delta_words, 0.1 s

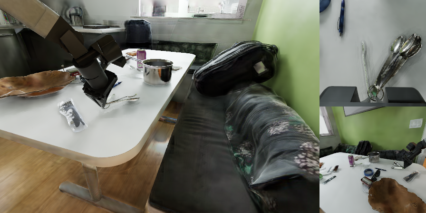R -198 270 486, 4 79 61, 91 22 -35, 8. Camera 299, 2 48 87, 100 -4 0

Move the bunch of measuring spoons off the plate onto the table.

R open 27
